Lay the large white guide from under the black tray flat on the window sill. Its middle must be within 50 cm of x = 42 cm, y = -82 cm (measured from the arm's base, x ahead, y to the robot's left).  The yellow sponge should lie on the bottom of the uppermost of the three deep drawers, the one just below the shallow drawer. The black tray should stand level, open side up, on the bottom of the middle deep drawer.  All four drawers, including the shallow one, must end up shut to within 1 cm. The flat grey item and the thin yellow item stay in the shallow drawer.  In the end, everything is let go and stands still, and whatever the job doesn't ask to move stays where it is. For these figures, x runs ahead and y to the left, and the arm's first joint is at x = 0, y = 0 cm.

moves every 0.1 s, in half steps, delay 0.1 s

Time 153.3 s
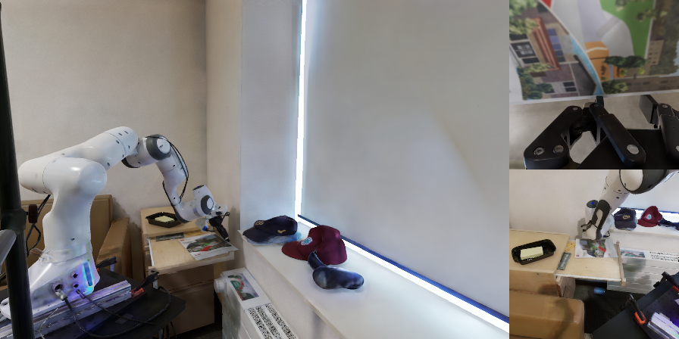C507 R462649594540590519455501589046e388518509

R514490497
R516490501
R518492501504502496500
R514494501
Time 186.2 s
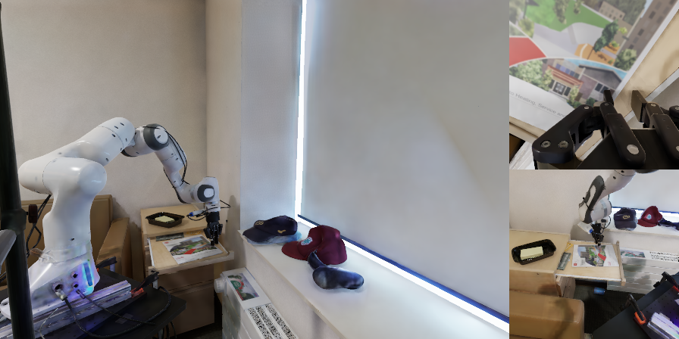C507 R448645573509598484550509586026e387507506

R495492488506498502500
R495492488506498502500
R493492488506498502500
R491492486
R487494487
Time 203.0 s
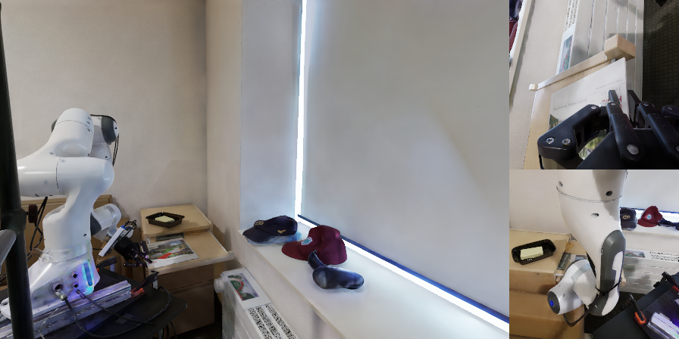C507 R384646519585548478447578467014e335498502

R500458504498506502490
R500436508498510502490
R503414510498512502490
R504396508496512502490
R508384504496512500490
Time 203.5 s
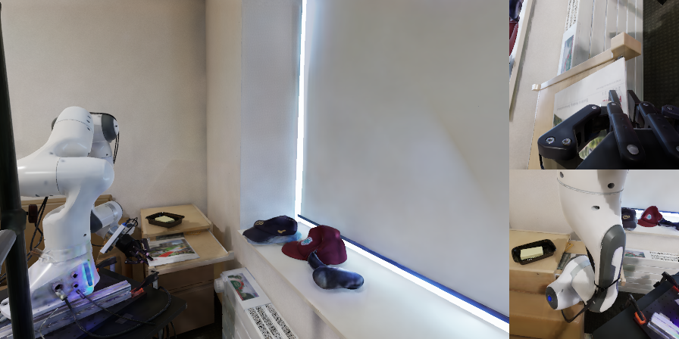C507 R385641522584549477446578469013e337494500

R510380497494510500487
R514380491494508498489
R511382487492506498490
R511382483492506498491
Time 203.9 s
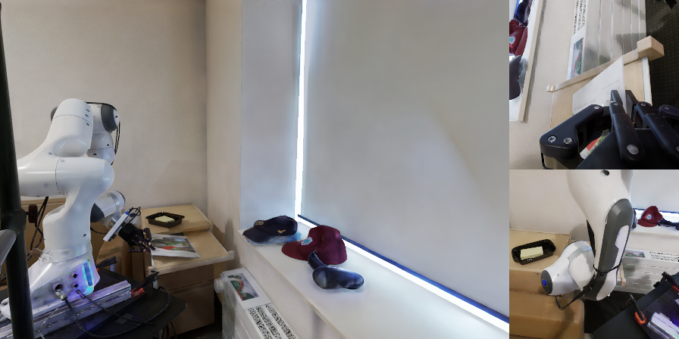C507 R387630525584549476445578471008e340486496

R497384474492506498492
R484386465494506500493
R461394450494506500495
R442400437492506498495
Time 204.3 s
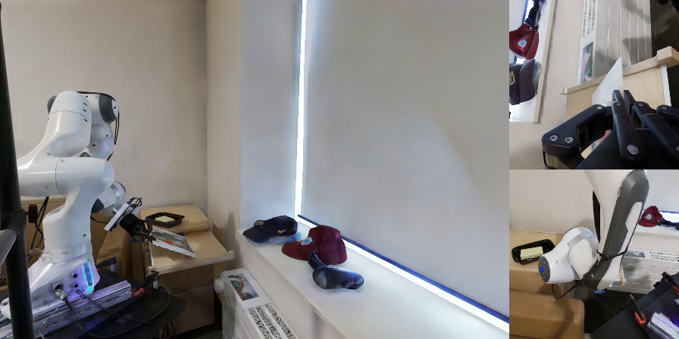C507 R387619525583550476445578471004e342478490

R438416437492504498500
R445430443492504498500
R461440452494504496500
R476444459494506494498
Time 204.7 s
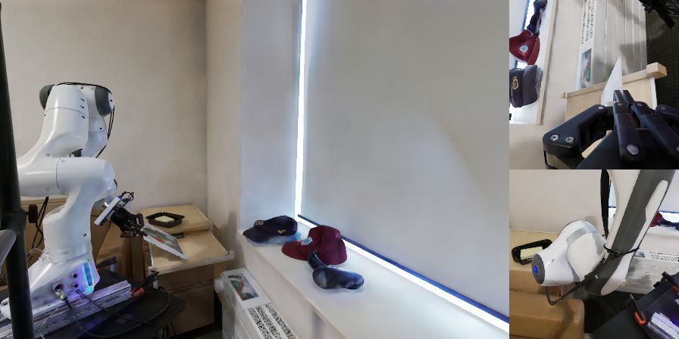C507 R380613519583551476444577470002e342472484

R482446465494506494498
R482448467496506494498
R480448469496506494498
R478446469496506494498
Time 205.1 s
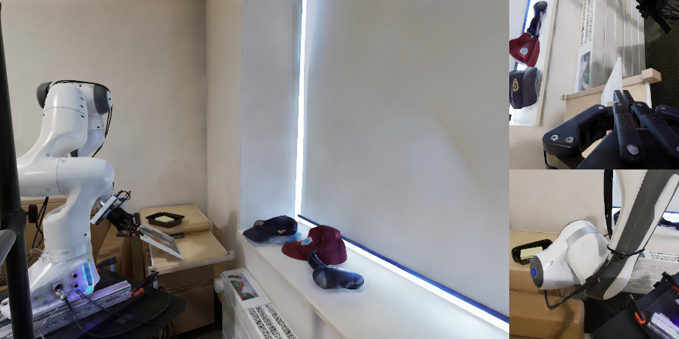C507 R377611517582551475444577470002e341470482

R482448471496506494498
R487450475496504494498
R491454476496504494498
R495454476496506494498
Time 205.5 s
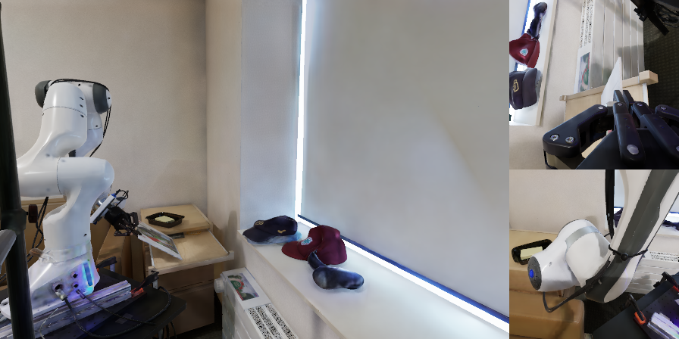C507 R376610516582551475444577470002e341470481

R495456478496506494498
R495456478496506494498
R495460482496504494498
R497470486
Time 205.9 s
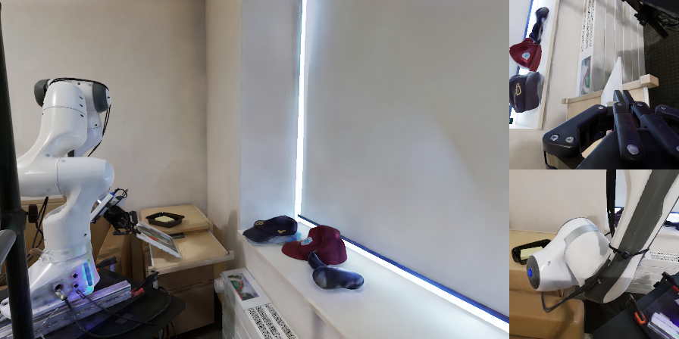C507 R375607514583549473444578471002e341468480

R500482492
R502494496
R504502498
R502506500
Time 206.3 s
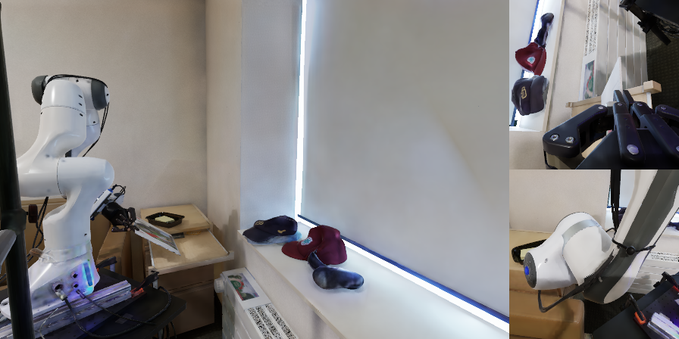C507 R375604513583548472445578470002e342467478

R502506502
R500506504e508504508
R500506504
R502506504
R502506506
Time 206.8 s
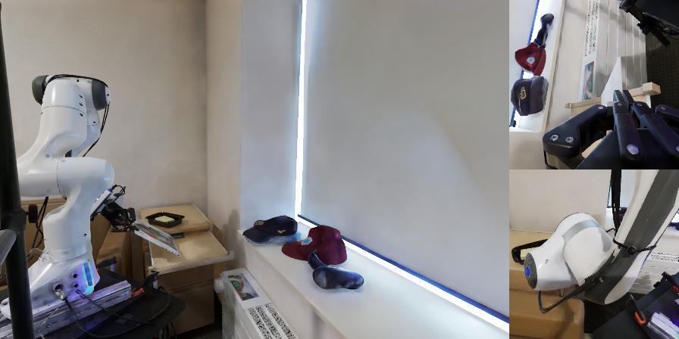C507 R375604513583548472445577469002e342467478

R504504508
R502504508
R500504508
R500502508
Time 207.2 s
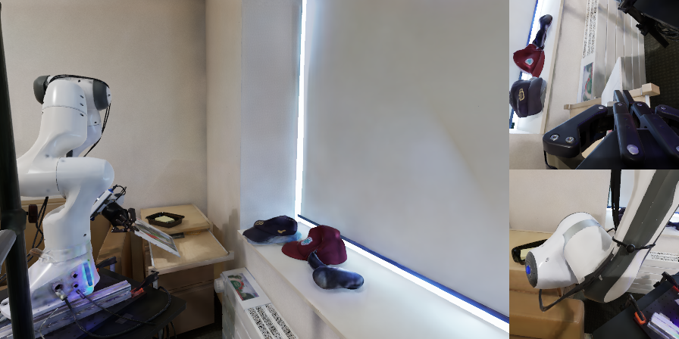C507 R375605512583548471444577470002e343467478

R500502508
R502500506
hold
hold
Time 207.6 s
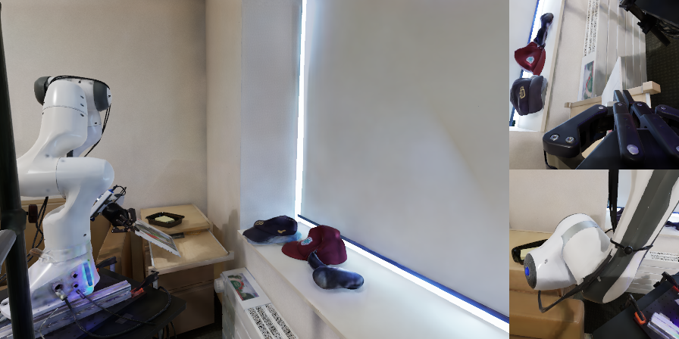C507 R375605513583548472445577469002e343467479

hold
hold
hold
R540474492504502494498
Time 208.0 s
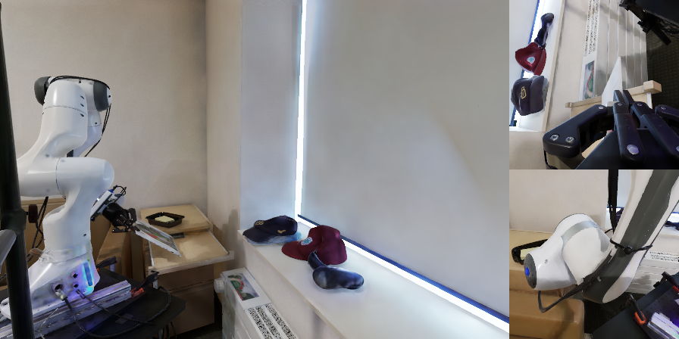C507 R375605514583548472445578470002e343467479

R579448486507502486498
R613426478511504481498
R631412471513506481498
R636404462513506481498
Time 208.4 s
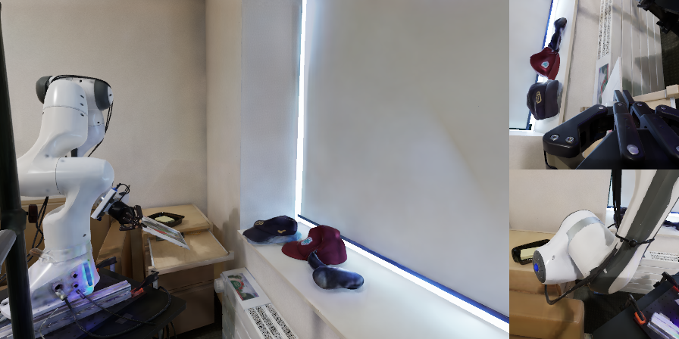C507 R385599514587541473452583472002e345466478

R632400461515504483498
R632402455515504483498
R629406451513504485498
R635416443513506485498
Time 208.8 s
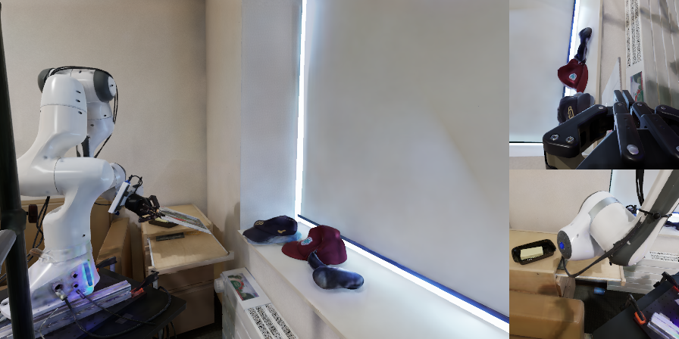C507 R409584511591529472464591480002e353460470

R639424436511508487498
R646438426510510491498
R648450418508510494498
R651462410508512496498
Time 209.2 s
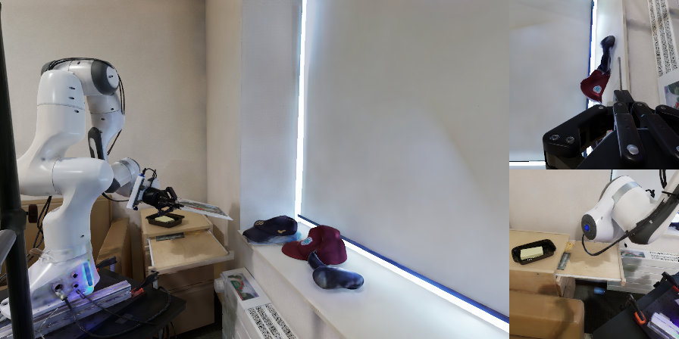C507 R429574505593522470472595484002e360456464

R649472404506512498498
R647480404506512500498
R645488406506512504498
R645492408508512506498
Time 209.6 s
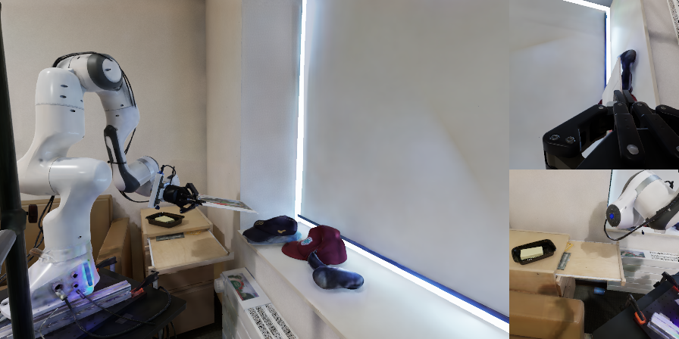C507 R454567493592515464479597487002e368455459

R645494410508512506498
R643496408508512506498
R643498406508512504498
R639506398508510504498
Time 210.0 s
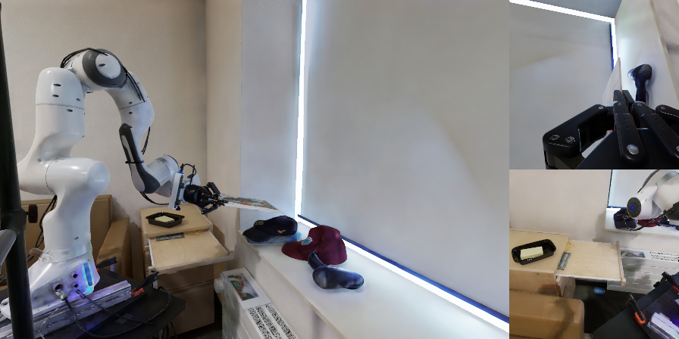C507 R477563478590513458482598491002e375455455

R636514392506510504498e554512499
R630524385504508506498e558516505
R627530377504508506498
R623536371502506508498
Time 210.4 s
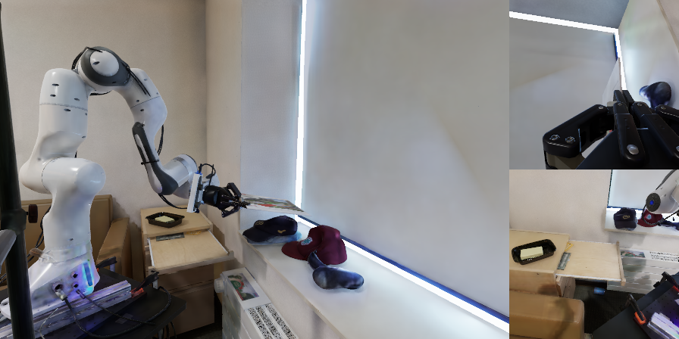C507 R498561461587512453484598494002e382456454

R619538369502504508498
R615540371502504508498
R617540369502504508498
R619538369502504506498
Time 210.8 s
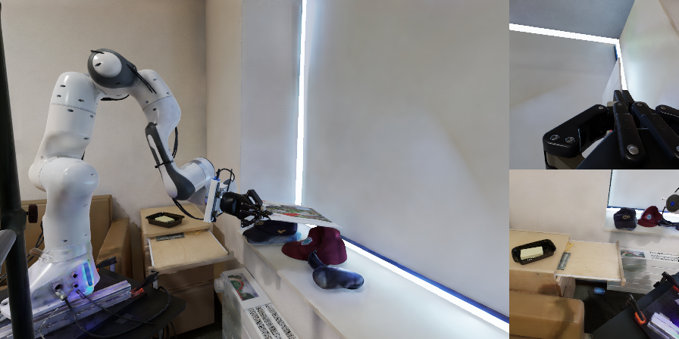C507 R516562440586512450484598494002e391459455

R621538369502504506498
R621540367502504506498e599560511
R621540367502504506498e602566500
R615544367504502508498
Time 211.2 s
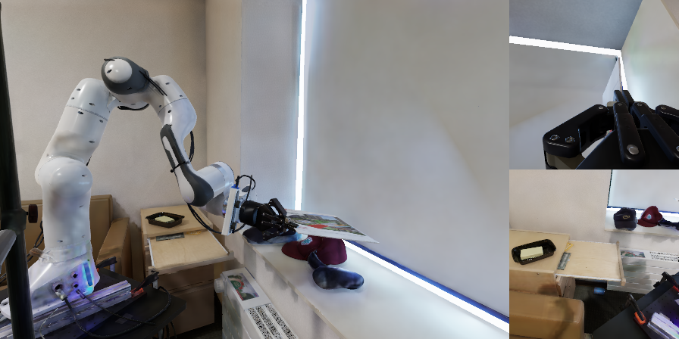C507 R532564419584511447484599495002e403465456

R611548370504500508498
R603554374504496508498
R597556376504494506498
R589562377504494506498
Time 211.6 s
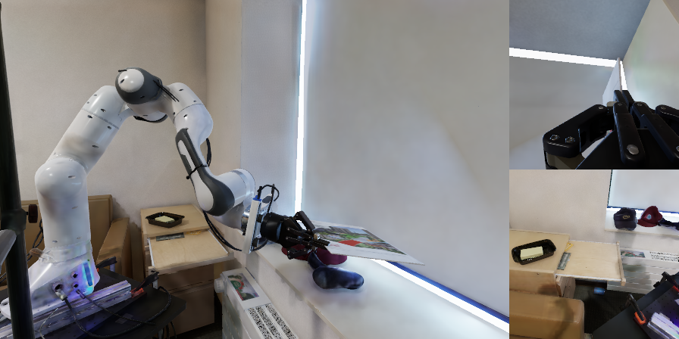C507 R548568395584510446485599495002e418476452

R585562375504494506498
R583564375504492508498e580586431
R583562375504492508498e574590422
R578572380504492506498
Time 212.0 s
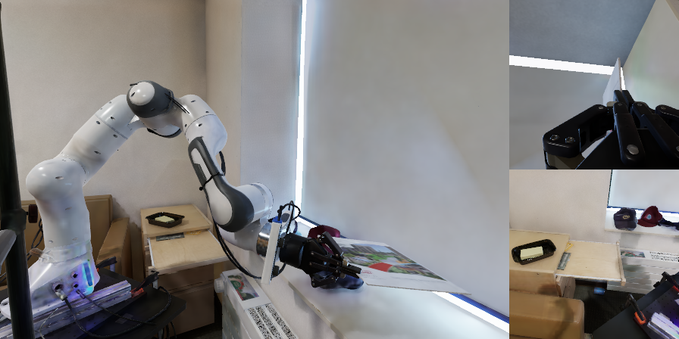C507 R558574377585510449485599494002e428486446

R572580384504494506498
R556606417504496504498
R541630448506496504498
R527646480504496504498
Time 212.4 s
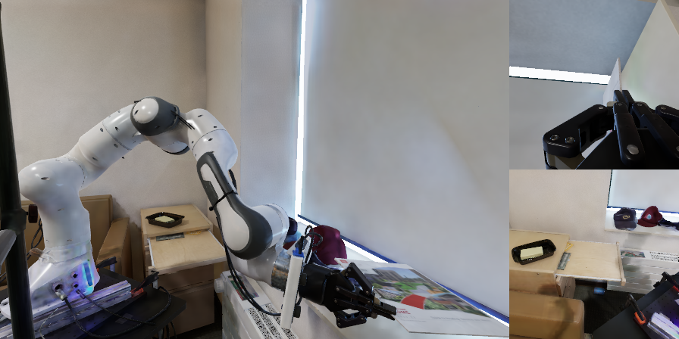C507 R566586358586509450486599495002e437501435

R520648499504496500498
R516602507
R514558503
R512518499
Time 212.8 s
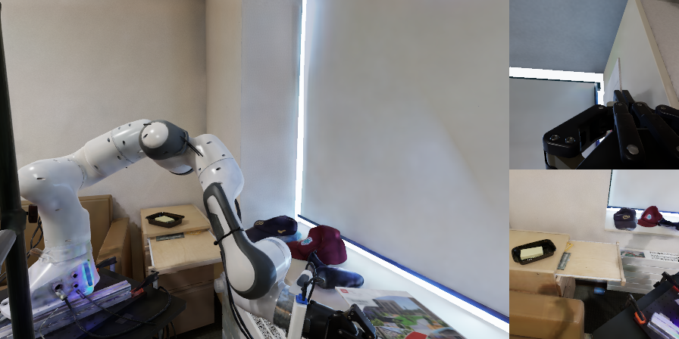C507 R567605359588510453487599496002e441513432

R510494495
R506488494
R502492494
R498498494
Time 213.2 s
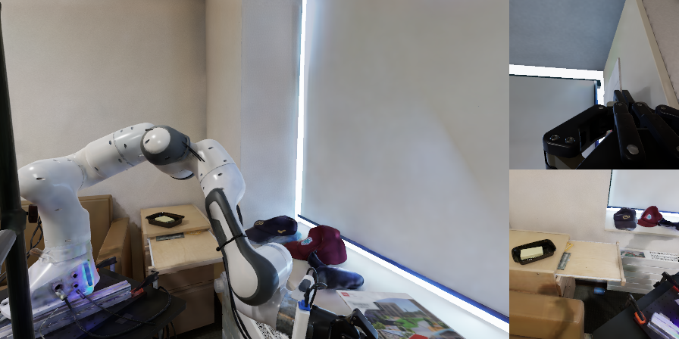C507 R569604358588508453489599496002e442516431

R496502496
R494504498500502506498
R496502498
hold
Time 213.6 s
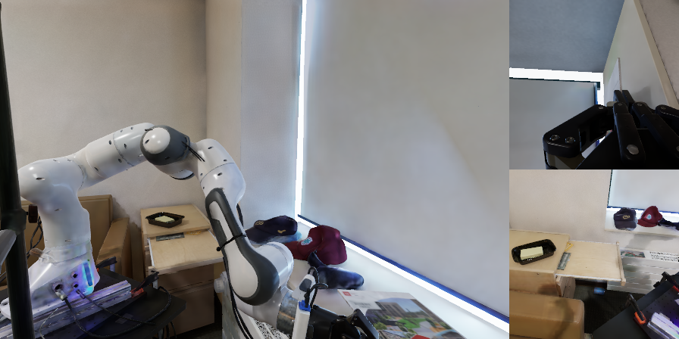C507 R568605358587510452488599498002e442516431

R498496498
R498496500
hold
hold
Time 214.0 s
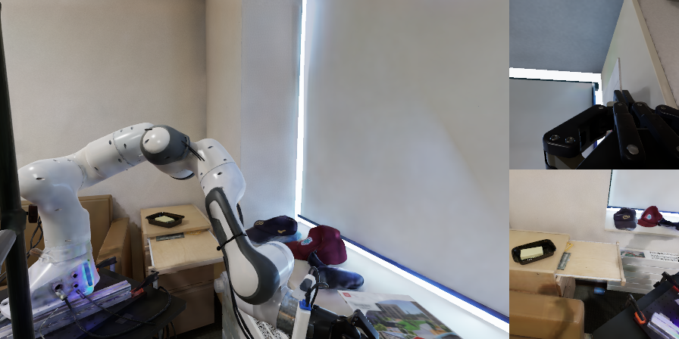C507 R568605358587511452486599497002e442515431

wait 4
R500522504500500496498
R502544504502500492498
R506566506501500488498
R510582507501498484498
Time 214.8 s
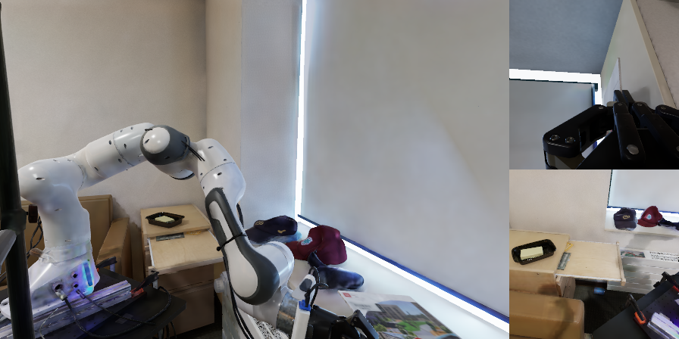C507 R568607358586511451486599498002e442518431

R516586505501498482498e512604497
R518584501501498482498e510610493
R520570499501496484498
R522556499499494486498
